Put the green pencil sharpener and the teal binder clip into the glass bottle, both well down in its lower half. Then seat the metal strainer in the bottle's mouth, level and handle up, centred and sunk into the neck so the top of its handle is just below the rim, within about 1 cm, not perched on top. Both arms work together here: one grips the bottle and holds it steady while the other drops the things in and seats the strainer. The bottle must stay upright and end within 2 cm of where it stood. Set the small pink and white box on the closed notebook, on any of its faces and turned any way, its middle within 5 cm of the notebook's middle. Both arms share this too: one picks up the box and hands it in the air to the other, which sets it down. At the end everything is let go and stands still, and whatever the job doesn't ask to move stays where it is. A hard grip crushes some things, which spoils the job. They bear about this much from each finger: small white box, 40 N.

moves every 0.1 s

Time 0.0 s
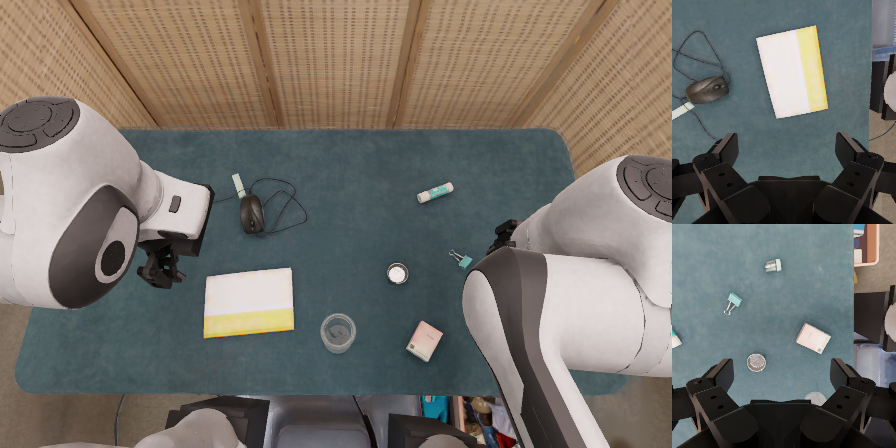C568 R559648282501600501489501401085e547563164 L434647294500600499490499401085e423562176

R505508501500506498463 L509508496499502494500
R509515502499511496463 L518515493498504487500
R517529504498518492466 L532528487497507477500
R521535506497524490475 L540535484496509472500
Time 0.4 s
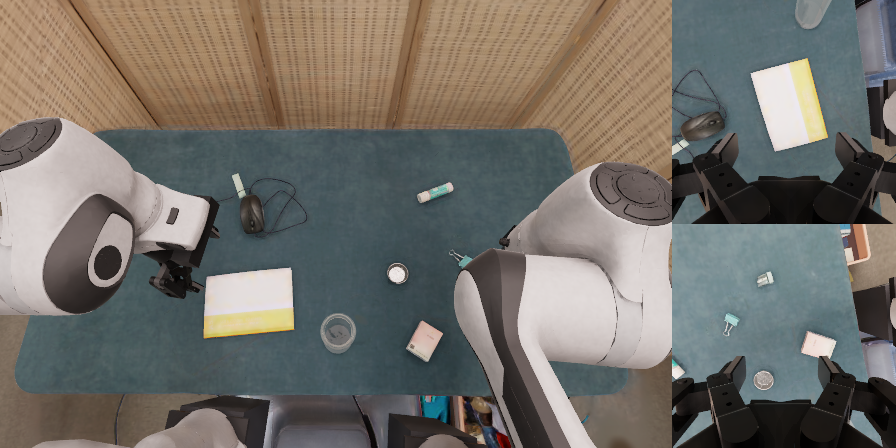C568 R564656282508600497469500405060e545561169 L443654290522597495482499402085e419562179

R524540506496527489484 L546540481494510469500
R524540507495528489493 L545540483493510469500
R524539507493528490500 L545538485491510469500
R524539508492528491500 L545538485490510469500
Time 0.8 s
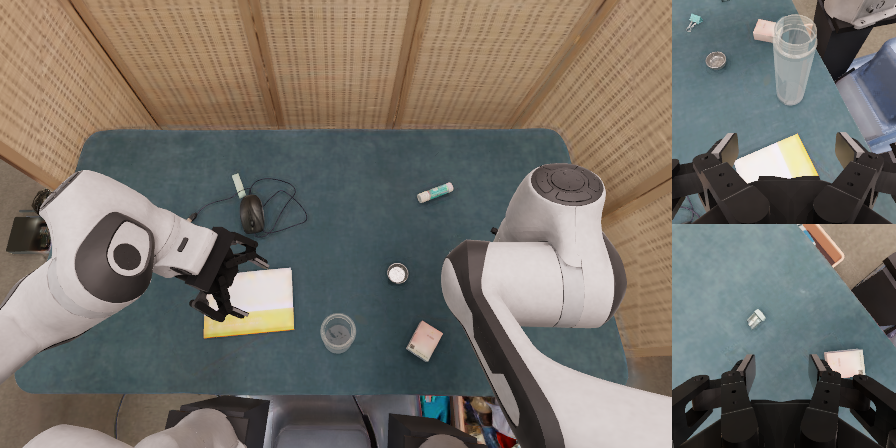C568 R573673284518597483432500426048e544556190 L462670281560576478466499406085e413558195

R524538508492527492500 L544537485489510471500
R524538508491527492500 L542535486489510472500
R524539507490528494500 L535529490490508476500
R524539508489528495500 L529525493491506481500
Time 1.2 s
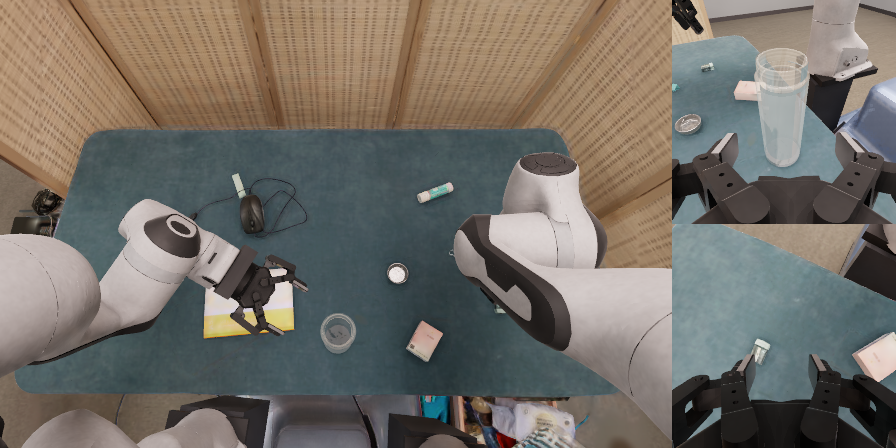C568 R583689285516591463408500461048e554557217 L478684274579545459454499411085e426557230

R523537508490526496500 L520515496494504487500
R521534507490525497500 L514509497496503491500
R517527506492521498500 L506503500499501496500
R514522505493517500500
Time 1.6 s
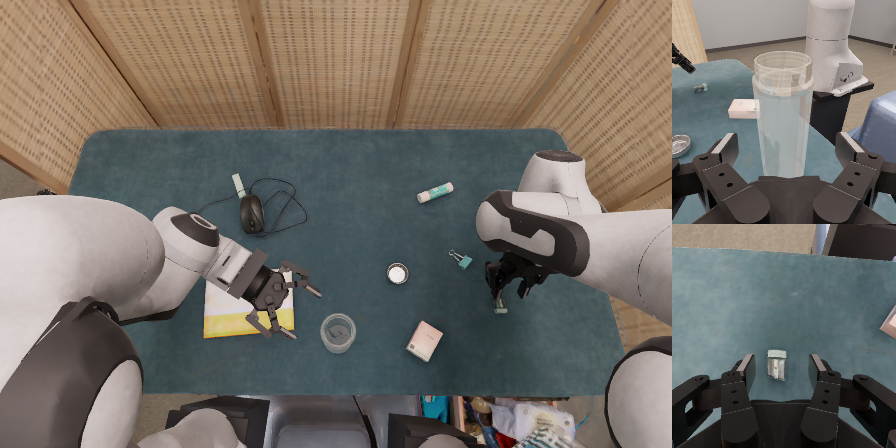C568 R591702287505586449400500491048e567564235 L483688273582534453451500413085e436562243

R508514504495512500500
R505510503496508500500
R502504502498503500500
hold
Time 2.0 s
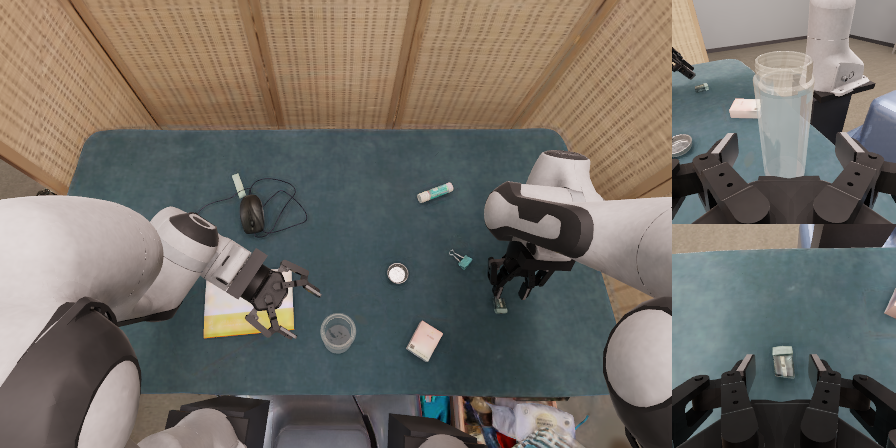C568 R593707288498583444400500503048e571569242 L483688273582534454451500413085e436562243

hold
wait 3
R500509494500498500500 L508501496
R500518488500496500500 L516503492
R500525489501497500500 L523504488
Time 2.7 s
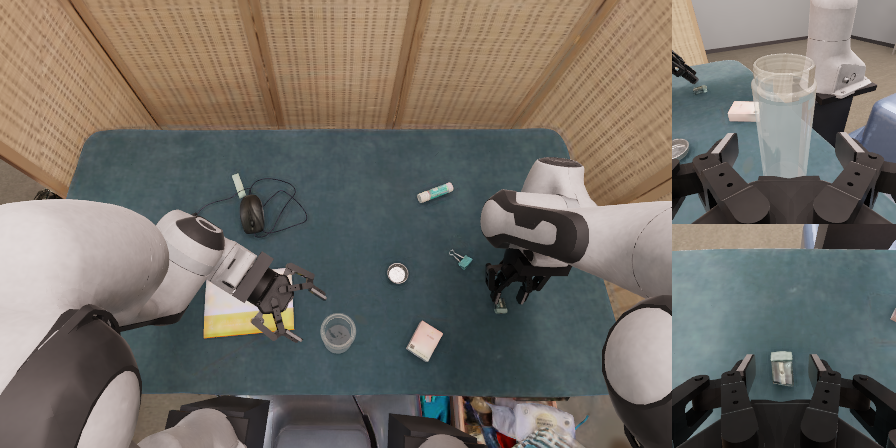C568 R593711285499583444400499500048e572570243 L487688271582534454451500413085e437561242

R501524495 L524505487
R502516501 L524504488
R502513501 L523504488
R501507501 L518503491
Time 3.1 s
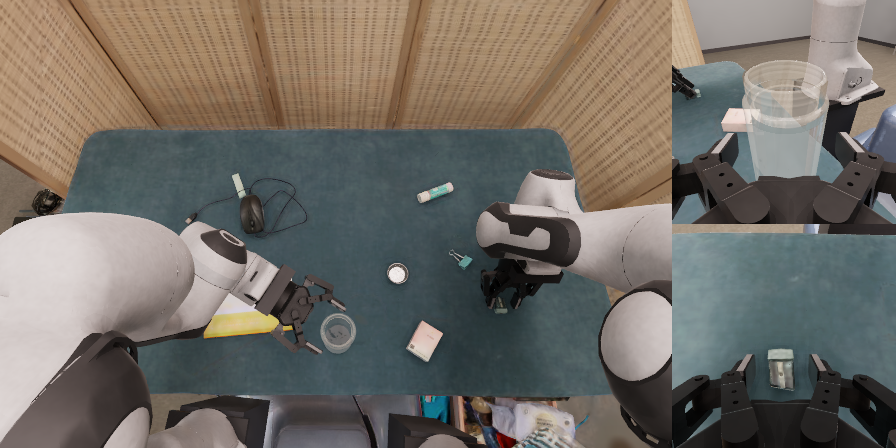C568 R593717284499583444400499500048e573572245 L496690266582534454451500413085e439561241

R501503501 L513502494
L506501498
L502500499
hold
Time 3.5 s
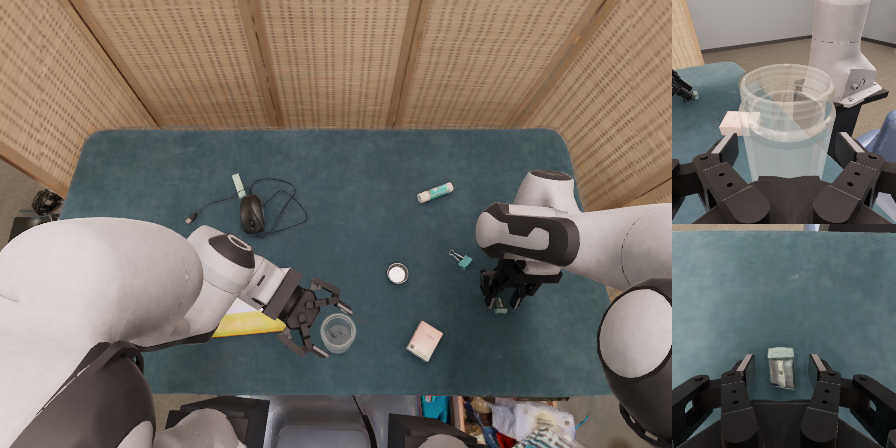C568 R593718285499583444400499500048e573573246 L499690264582534454451500413085e440561240

hold
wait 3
R501500500500499499460 L500500500500500500460
R500500500500499500460 L500500500500500500460
R500499500500500500460 L500500500500500500460
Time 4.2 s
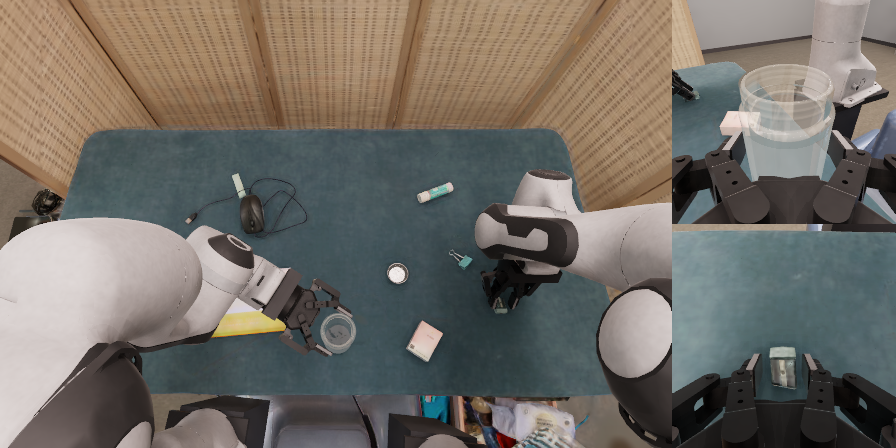C568 R593718285501583444400500499036e573573246 L498690265582534454451500413072e440561240

R500499500500500500464 L500500500500500500460
R500499500500500500473 L500500500500500500460
R499499499500500500476 L500500500500500500460
R499487500500500500476 L500500500500500500460
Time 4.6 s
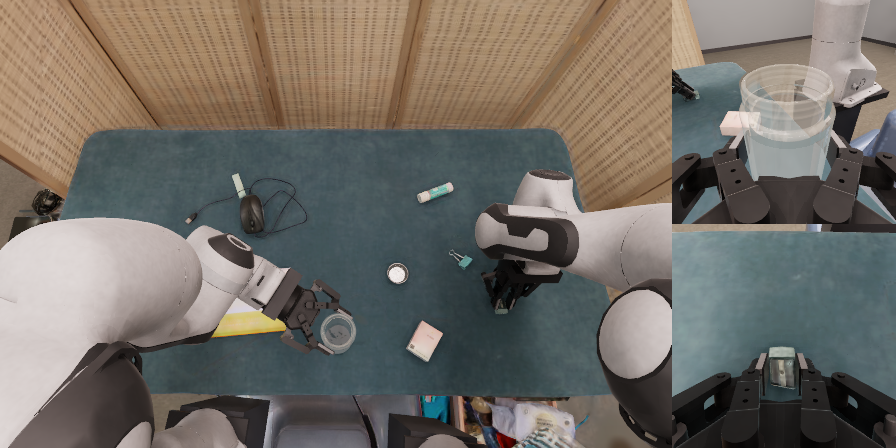C568 R593717285501583444400500499023e572572245 L498690265582534454451500413064e440561240

R498474501500500500476
R487458506502492500490
R477454510504485501490
R462459515507477501490
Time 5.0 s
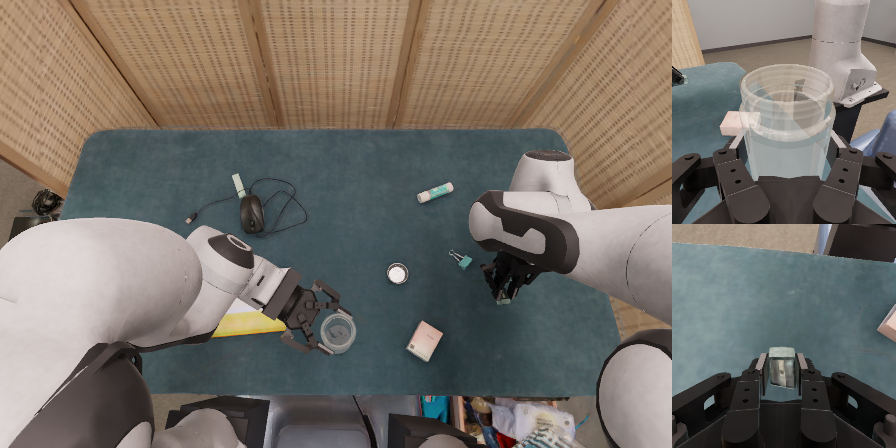C568 R587701288508586449401499483023e565564235 L498690265582534454451500413064e440561240

R457465517509472502490
R454470517510470503490
R455470514510470504490
R456469508509471505490
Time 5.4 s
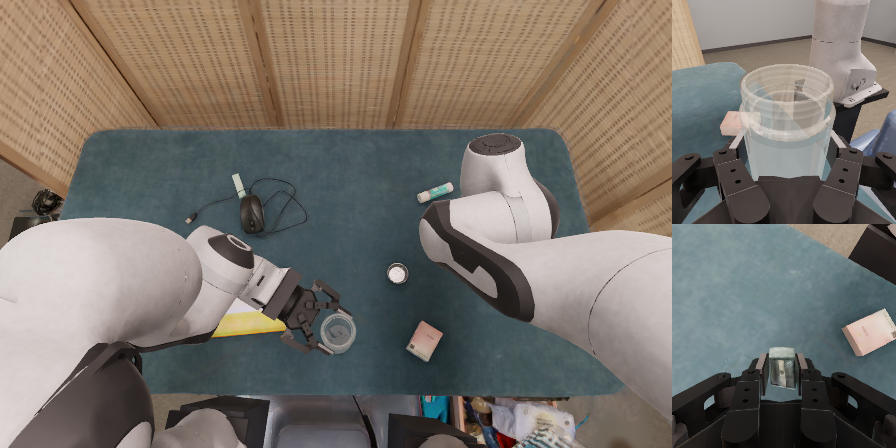C568 R568687296522592469418500442023e552557219 L498690265582534454451500413064e440561240

R454470503508471506490
R453470494507471507490
R453470489506471509490
R454470481505471510490
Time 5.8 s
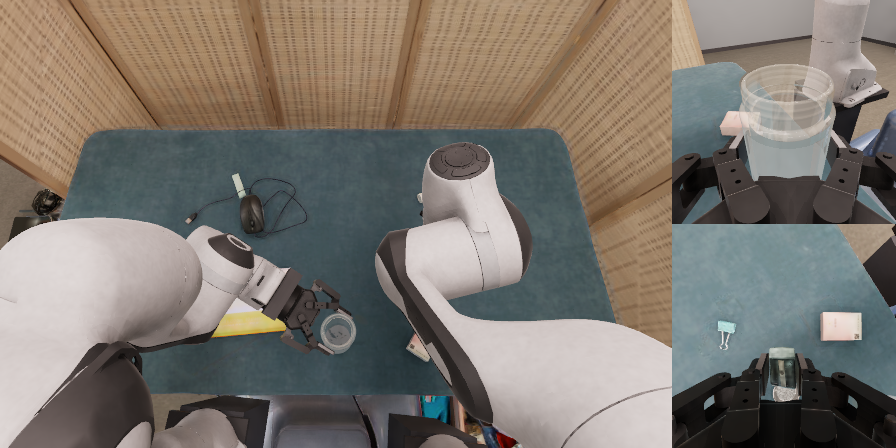C568 R548675293521597488451500413023e544555197 L498690265582534454451500413064e440561240

R452471478505471510490
R451475476504470510490
R452478474502470510490
R451485473500471511490
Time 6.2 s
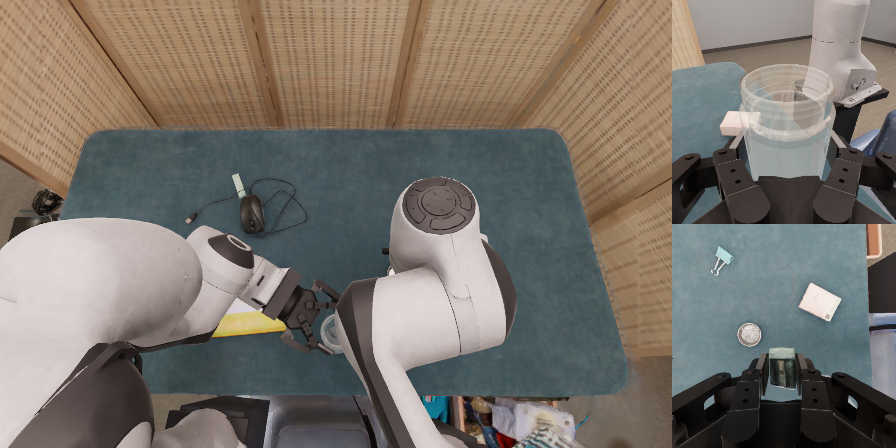C568 R527664284510599500494500400023e546559175 L498690265582534454451500413064e440561240

R450488472499471511490
R449496470498471510490
R450500470498472510490
R458504475497476509490
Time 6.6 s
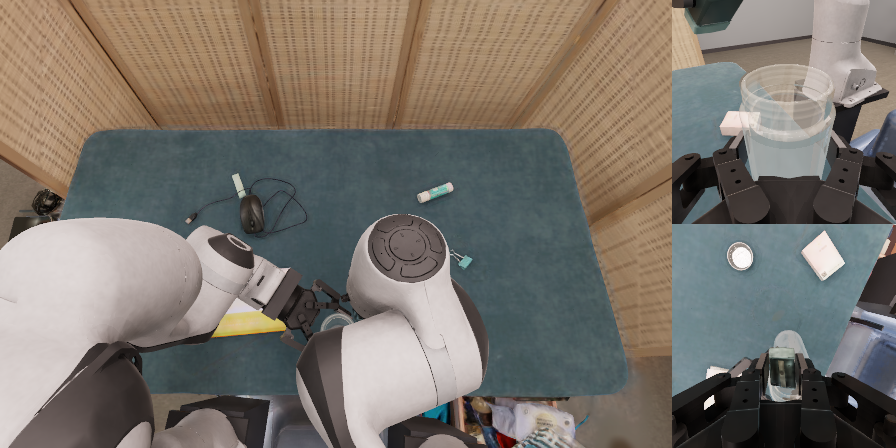C568 R506663271496600498536500407023e554561169 L498690265582534454451500413064e440561240

R466504480497480507490
R479510488498487504490
R486516494499494502490
R496519499
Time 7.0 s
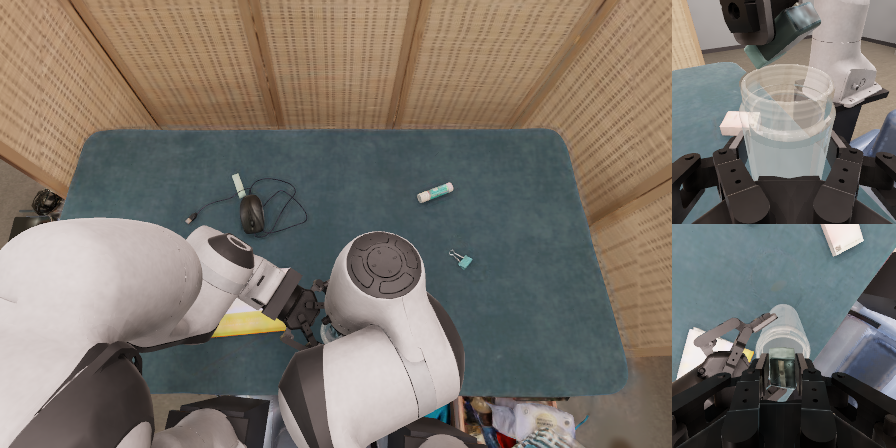C568 R499667267492600495551500414023e556560172 L498690265582534454451500413064e440561240

R498517500
R498508501
R498502500
hold
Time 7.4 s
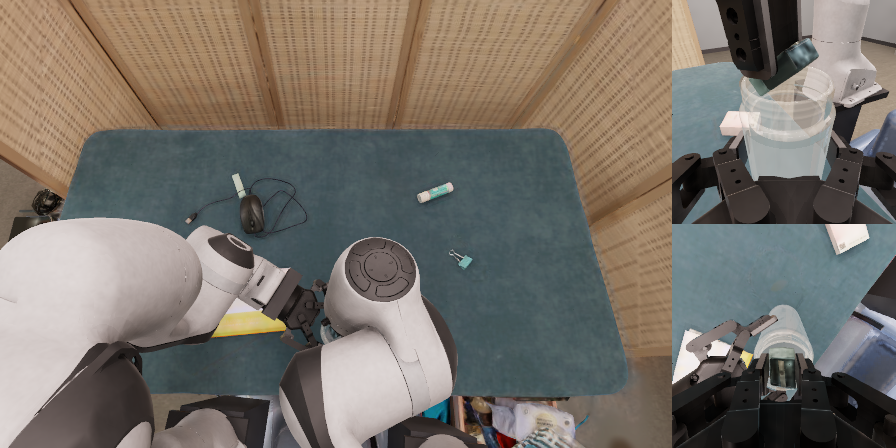C568 R498671267491600495551500414023e555559174 L498690265582534454451500413064e440561240

hold
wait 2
R500499500500500500530
R500499500500500500530
R500499500500500500530
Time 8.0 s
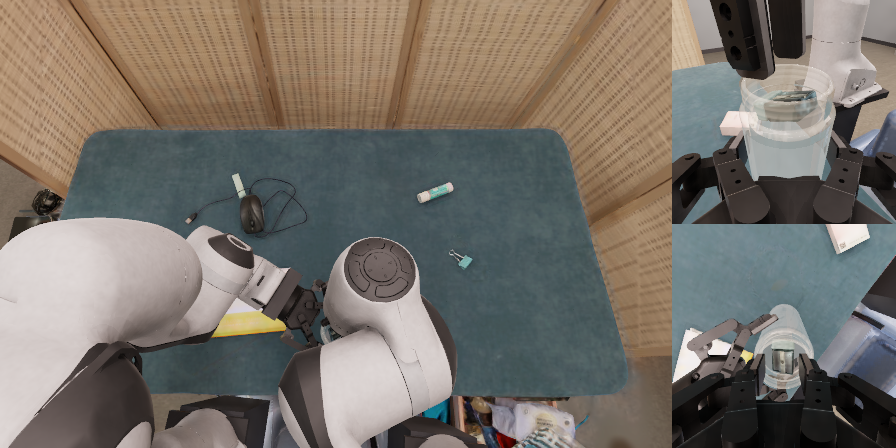C568 R498670267491600495551500414035e555559174 L498690265582534454451500413064e440561240

R501499500500500500523
R509490505501505497514
R517481511503510494506
R536482523505516489500
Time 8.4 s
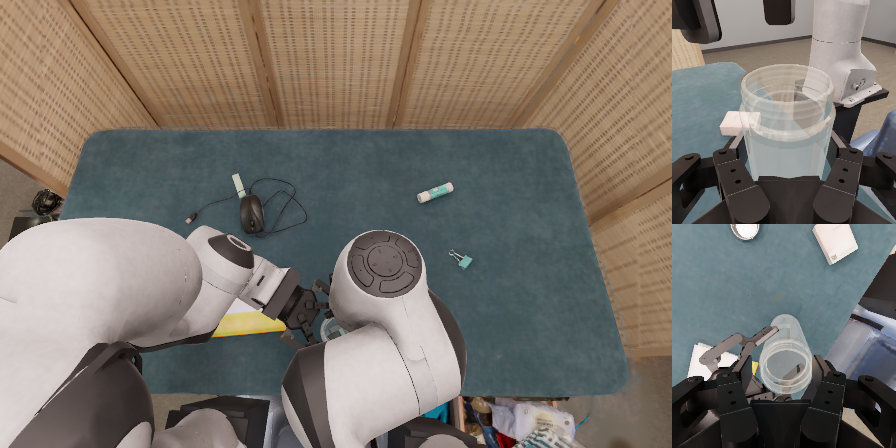C568 R503666270496600499541500409054e554560172 L498690265582534454451500413064e440561240

R548491530505521487500
R559507537504523484500
R557513538503523483500
R552526536502523483500
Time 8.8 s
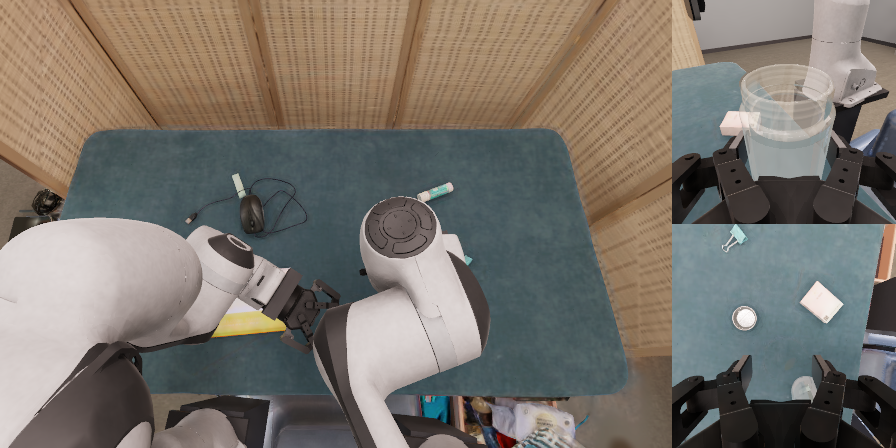C568 R526668284519598501508500400054e545558179 L498690265582534454451500413064e440561240

R549535534501523484500
R547540533499523484500
R546540534498523484500
R546539535496523484500
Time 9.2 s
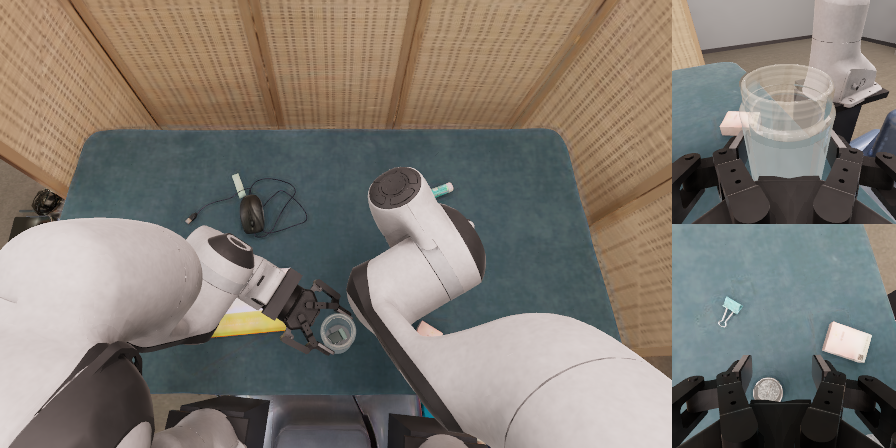C568 R546684296538592488472499404054e544556209 L498690265582534454451500413064e440561240

R547539534495523484500
R545538533494522485500
R544536532493521486500
R537530527493518489500
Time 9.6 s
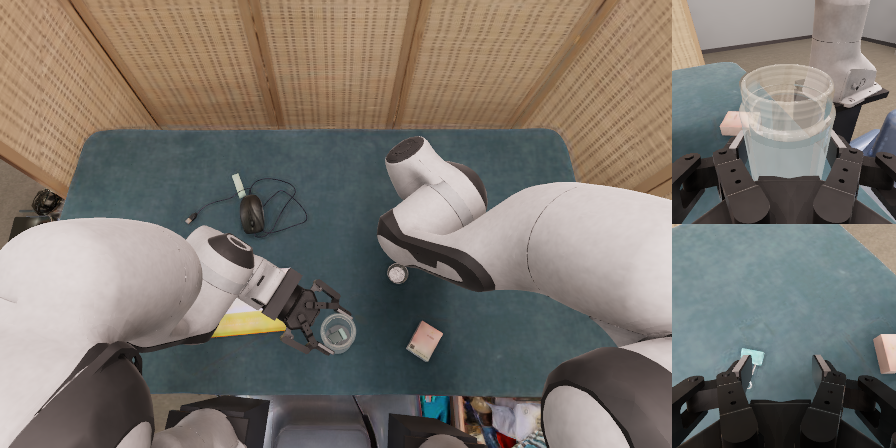C568 R565700307548581465442499418054e557567242 L498690265582534454451500413064e440561240

R530525524494515491500
R519515516496509494500
R513510510497506496500
R505504505499502498500
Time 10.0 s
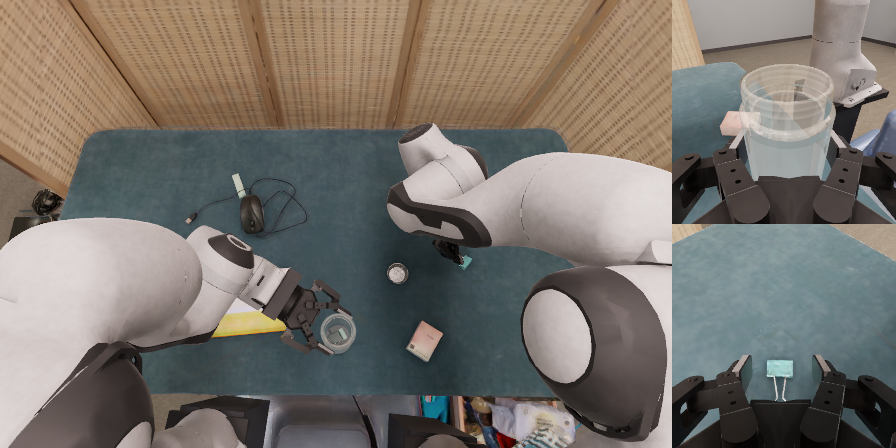C568 R573706313548575454432500427054e561577255 L498690265582534454451500413064e440561240

R502502502
hold
hold
hold
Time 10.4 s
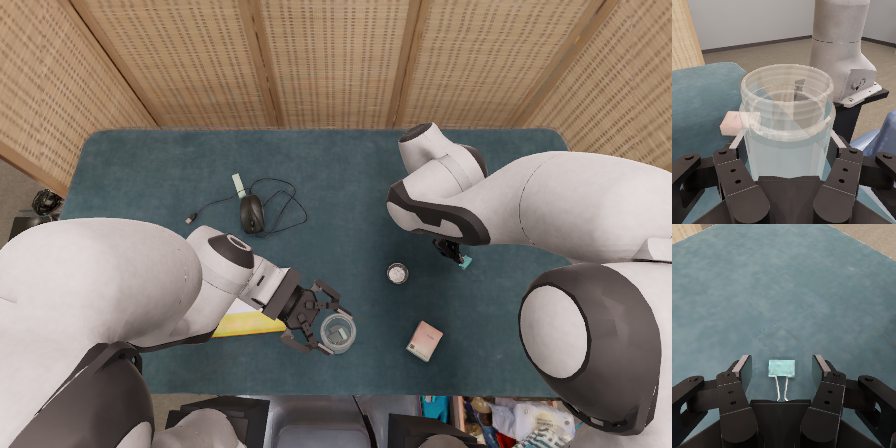C568 R573707313549574454432500427054e561578256 L498690265582534454451500413064e440561240

hold
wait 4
R505509495500501500500
R510518491500502500500
R510524492
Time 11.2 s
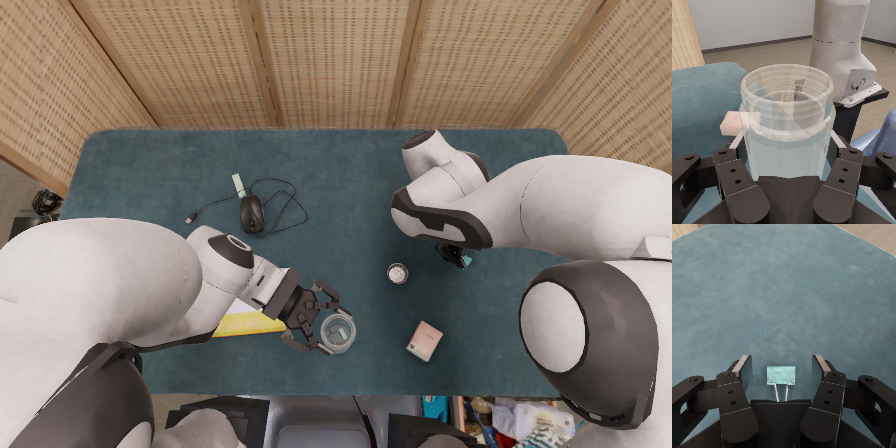C568 R575710311548574454431500428054e561578256 L498690265582534454451500413064e440561240

R506523497
R500516500
R499513501
R500507502
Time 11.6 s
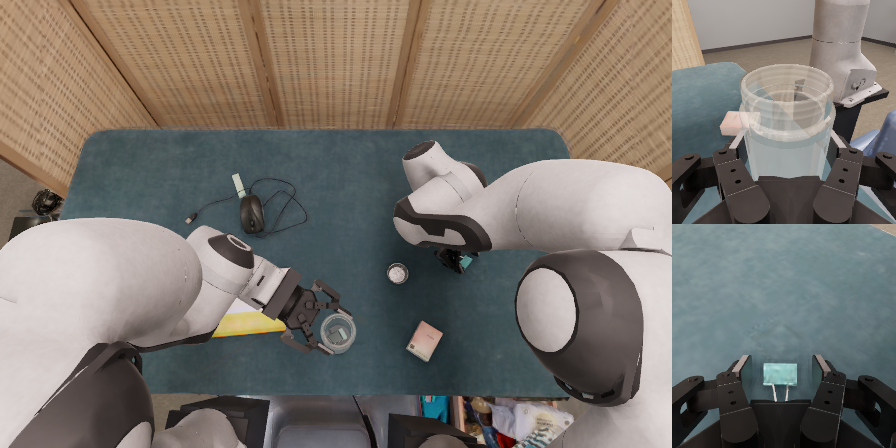C568 R576718310548574454431500428054e562582259 L498690265582534454451500413064e440561240

R501503502
hold
hold
hold
hold
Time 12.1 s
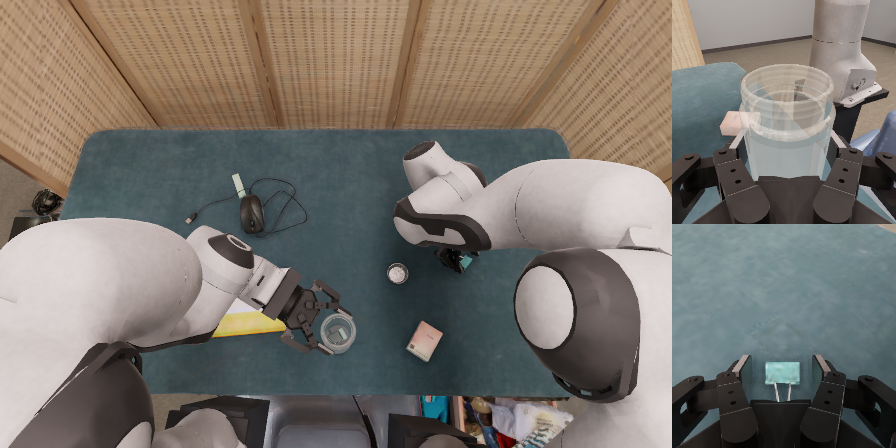C568 R577718310548574454431500428054e563582260 L498690265582534454451500413064e440561240

R500500500500501500460
R500499500500501500460
R499499500500501500460
R499500499500500500460
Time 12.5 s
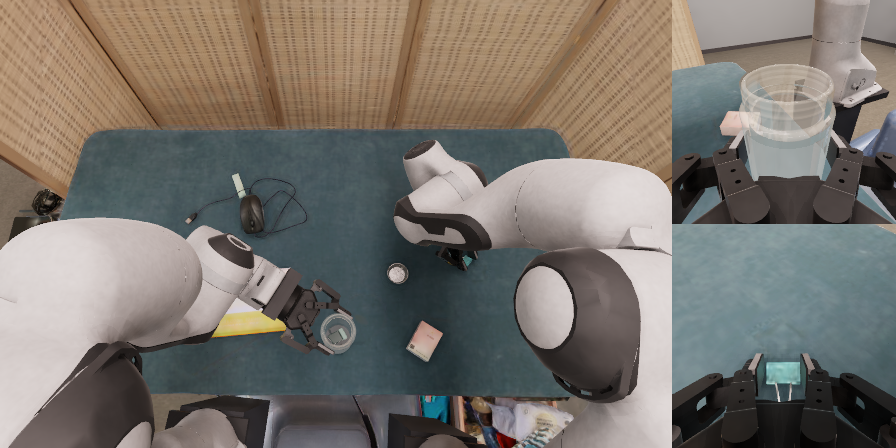C568 R577718311548574454430500428033e563582260 L498690265582534454451500413064e440561240

R499500499500500500467
R500499499500500500471
R499487499500500500471
R499474499500500500471
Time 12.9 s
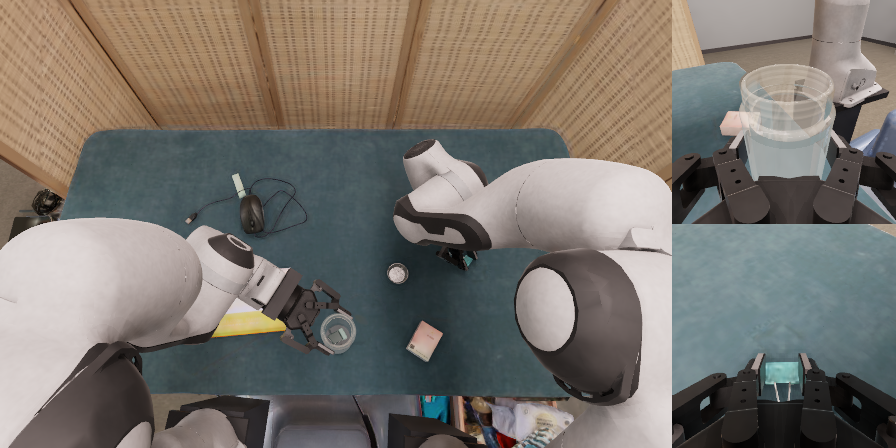C568 R577717310548574453430500428029e562582260 L498690265582534454451500413064e440561240

R488458494503495504490
R479452488507489508490
R465456477511482514490
R459462472512479517490
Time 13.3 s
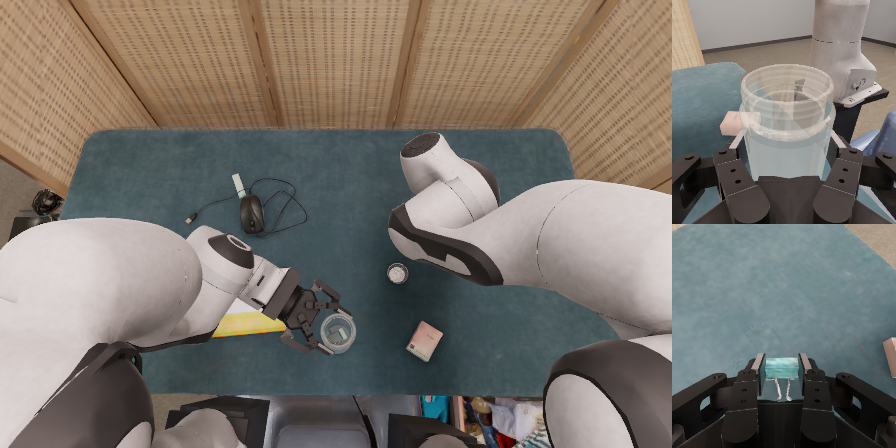C568 R566697306544585471446499416028e555564236 L498690265582534454451500413064e440561240

R456467470512478520490
R456466472510478521490
R455464473508478522490
R454464472506477522490
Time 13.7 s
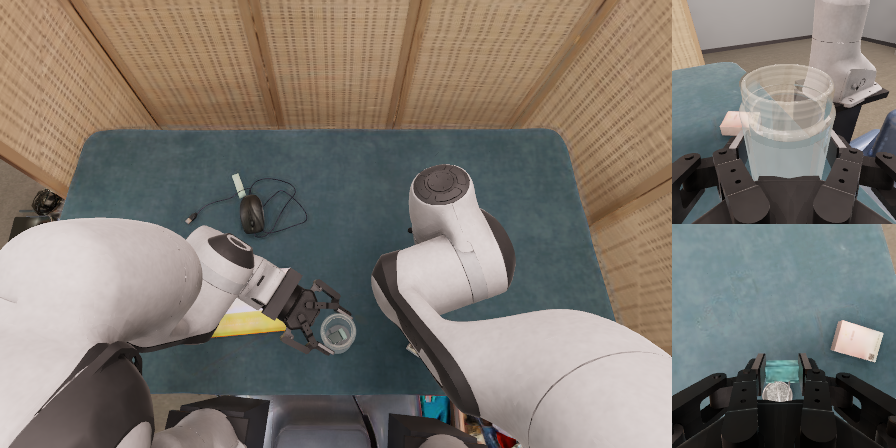C568 R547683295522597494477500403029e543555201 L498690265582534454451500413064e440561240

R452465472504477523490
R454465473503478523490
R453469472500478523490
R452472472498477523490
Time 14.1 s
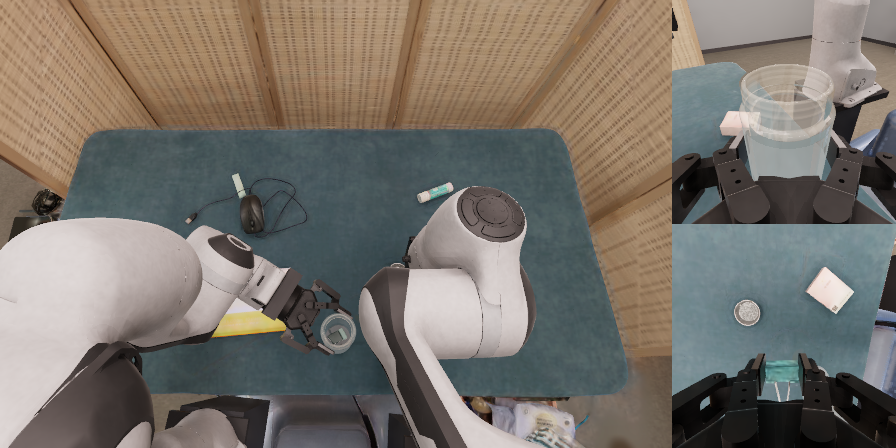C568 R527669284491600499511500401029e546558177 L498690265582534454451500413064e440561240

R450483470496477523490
R449490470495478523490
R453498472494481520490
R458501475493483517490
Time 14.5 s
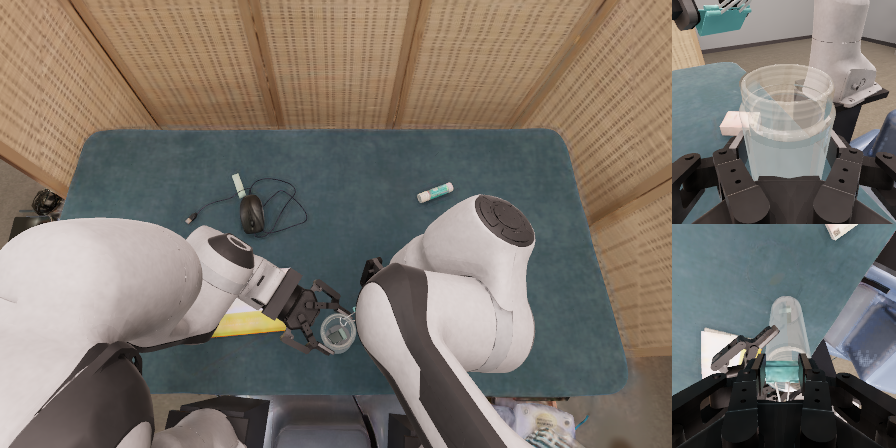C568 R507665271464592484540500409029e555559175 L498690265582534454451500413064e440561240

R470504484494487512490
R478505490495490509490
R489508496498495505490
R494511497
